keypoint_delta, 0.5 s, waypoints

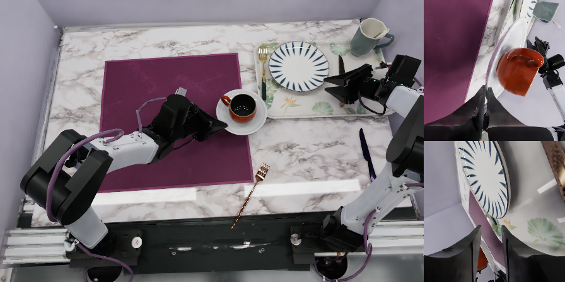R 361 757 483, -45 57 69, 31 82 -48, 31. L 20 755 346, 67 52 53, 40 -85 33, 5. Camera 839, -1 93 36, 100 1 0

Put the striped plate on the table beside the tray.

R492545529502507497499499501 L500499500499505499503496502
